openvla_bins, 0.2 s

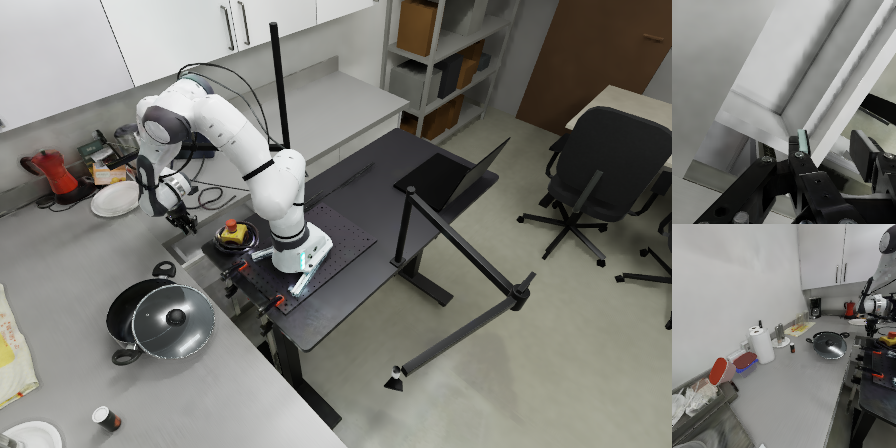R -591 33 1545, 16 69 70, 95 7 -29, 33. Camera 1187, 0 -69 -72

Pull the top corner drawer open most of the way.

133 135 123 120 142 139 101
